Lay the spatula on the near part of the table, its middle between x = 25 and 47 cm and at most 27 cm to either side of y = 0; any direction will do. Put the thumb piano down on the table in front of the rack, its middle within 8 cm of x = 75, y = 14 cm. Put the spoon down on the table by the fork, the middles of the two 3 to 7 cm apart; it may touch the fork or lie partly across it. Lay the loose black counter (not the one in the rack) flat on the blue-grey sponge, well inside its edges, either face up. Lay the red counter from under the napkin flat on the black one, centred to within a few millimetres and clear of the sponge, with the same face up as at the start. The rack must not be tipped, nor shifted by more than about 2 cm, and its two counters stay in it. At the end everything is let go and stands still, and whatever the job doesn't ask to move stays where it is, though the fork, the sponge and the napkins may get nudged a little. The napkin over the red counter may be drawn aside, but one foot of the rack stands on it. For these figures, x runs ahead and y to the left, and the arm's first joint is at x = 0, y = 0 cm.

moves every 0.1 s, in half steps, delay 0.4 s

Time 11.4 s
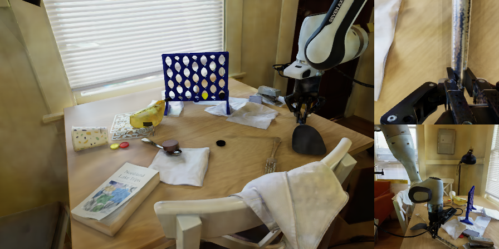C528 R595610441500600500596501473019e632453383

R501500498498500499505
hold
hold
hold
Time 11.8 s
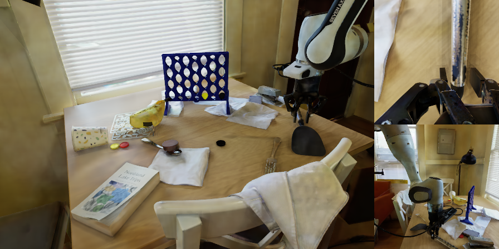C528 R595610442500600501596500472040e632453383

hold
hold
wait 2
R500482500
R500464500
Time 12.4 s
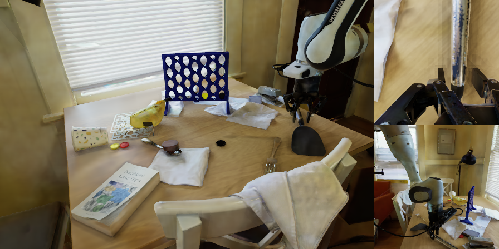C528 R595610441500600500596500473042e632453383

R484432496502510501500
R471404493504522501500
R450410485504536501500
R437426480506546502500
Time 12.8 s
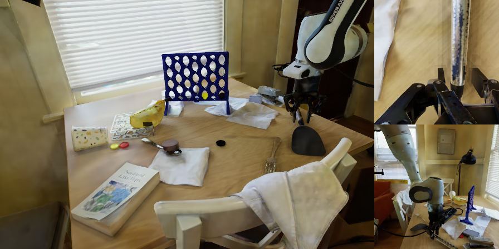C528 R595609441500600500596499473042e632453382

R432456476506552502506
R431482478506554500506
R432496483504556500506
R432502487504556500500
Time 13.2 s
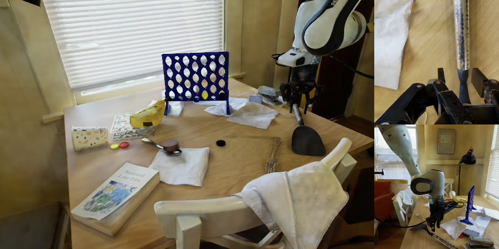C528 R590598441500600501593500462042e635449376

R430506493506556500500
R429512496507556498500
R429514496507556498500
R426516498506556500500
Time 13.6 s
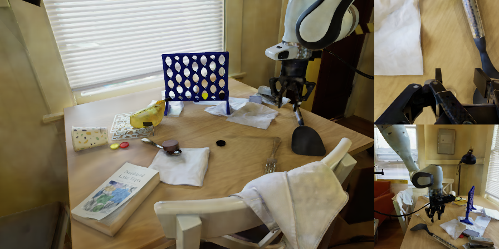C528 R578593436499600503579503438049e634447371

R426516498506554500506
R425516499506554500506
R425516499506554500507
R423516499506556500500
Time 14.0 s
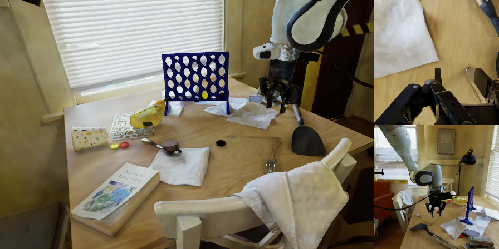C528 R567592433499600505558505418049e629448370

R423516499506556500500
R423516499508556501500
R423518501507556503500
R423518501507554503500
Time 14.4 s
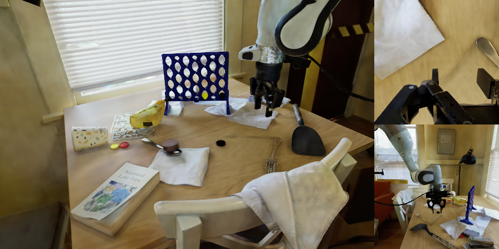C528 R555592430498600507533507406057e624450369

R423518501507554503506
R423518501507556503506
R423518499507556503507
R422520498507556503500
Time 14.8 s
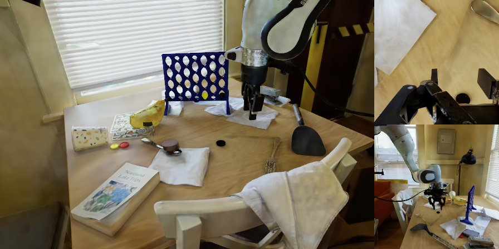C528 R544592428498600509504509401058e618453368

R422520498507556505500
R419522499507556505500
R419522499506556507500
R418522497506556507500
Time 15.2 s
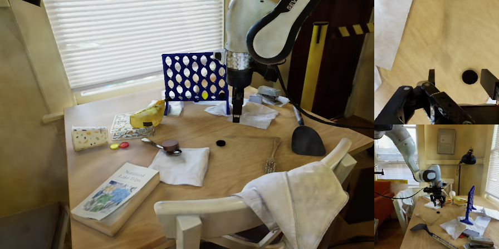C528 R532592425498599512476511404065e612456366

R418522497506556507505
R416524496506556507505
R416524496505556508507
R416524496505556508500
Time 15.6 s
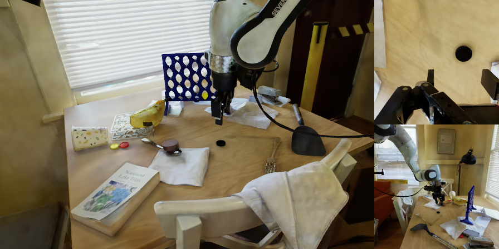C528 R521592423498599515450512414066e605460363

R417526498505556508500
R417526498505558508500
R415526498505556508500
R415526498505556508500
